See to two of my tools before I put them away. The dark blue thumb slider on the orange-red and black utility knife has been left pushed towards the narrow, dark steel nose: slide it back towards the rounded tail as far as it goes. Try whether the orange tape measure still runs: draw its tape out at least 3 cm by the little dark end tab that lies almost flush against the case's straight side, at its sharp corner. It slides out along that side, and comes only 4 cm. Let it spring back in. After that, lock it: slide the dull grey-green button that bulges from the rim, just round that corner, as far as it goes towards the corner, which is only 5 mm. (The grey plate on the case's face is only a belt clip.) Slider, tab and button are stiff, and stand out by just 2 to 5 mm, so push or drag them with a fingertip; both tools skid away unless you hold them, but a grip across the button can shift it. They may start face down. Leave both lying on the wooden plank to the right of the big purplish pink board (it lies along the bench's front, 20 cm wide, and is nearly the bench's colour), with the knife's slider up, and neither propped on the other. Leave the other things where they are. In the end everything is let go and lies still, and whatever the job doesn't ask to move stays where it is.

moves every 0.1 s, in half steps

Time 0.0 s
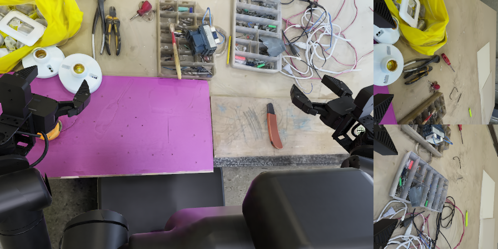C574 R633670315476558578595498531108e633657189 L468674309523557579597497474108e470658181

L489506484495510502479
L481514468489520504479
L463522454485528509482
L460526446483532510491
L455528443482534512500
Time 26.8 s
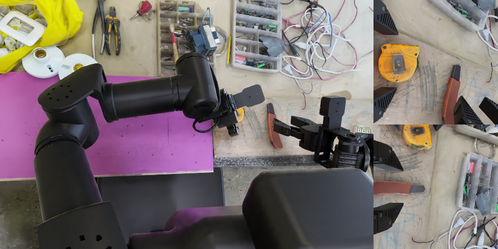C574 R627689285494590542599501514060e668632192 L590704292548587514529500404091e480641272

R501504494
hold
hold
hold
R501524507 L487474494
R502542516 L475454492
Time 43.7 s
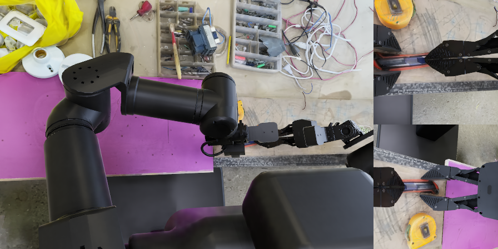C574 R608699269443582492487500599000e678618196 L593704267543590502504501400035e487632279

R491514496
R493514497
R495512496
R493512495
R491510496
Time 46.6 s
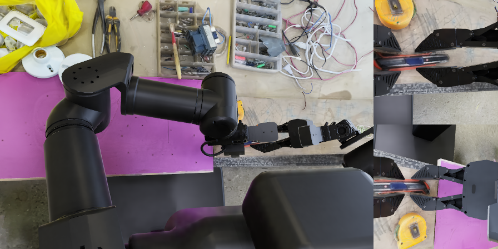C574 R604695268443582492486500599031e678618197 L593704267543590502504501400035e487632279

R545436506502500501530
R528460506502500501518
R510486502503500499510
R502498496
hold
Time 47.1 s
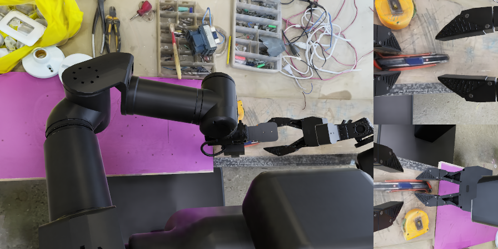C574 R609689269443582493487499599055e677617193 L593704267543590502504501400035e487632280

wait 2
L500500500500500500517
L500500500500500500517
L487472499500500500515
L475444498499502502508
L469430506
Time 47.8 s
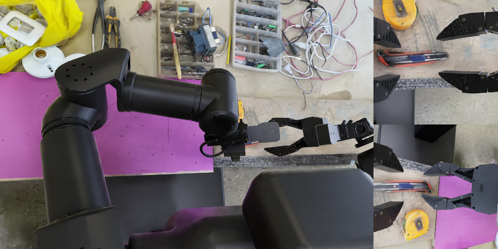C574 R609689269443582493486499599055e677617193 L590697265542591500503499400050e485630281

L468430508
L480460507
L493488506
L497502503
L497502503
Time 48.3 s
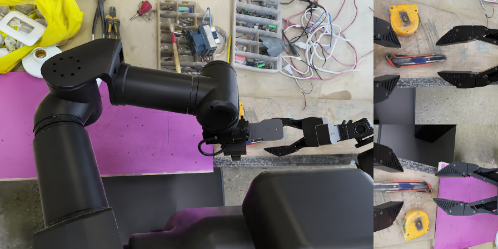C574 R609689269443582493486499599055e677617193 L587689266543590501503500400051e483626282

L497502503
L497502503
hold
hold
hold
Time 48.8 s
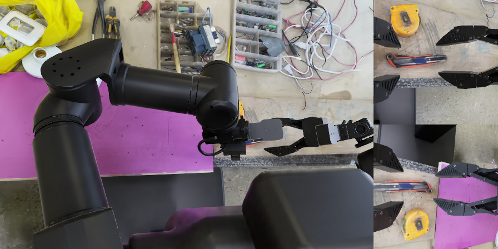C574 R609689269443582493486499599055e677617193 L587690266542591501503500400051e483626282

hold
hold
hold
hold
hold
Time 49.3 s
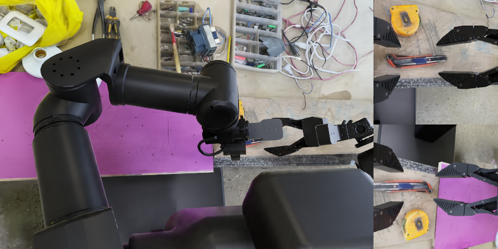C574 R609689269443582493486499599055e677617193 L587690266542591501503500400051e483626282

done
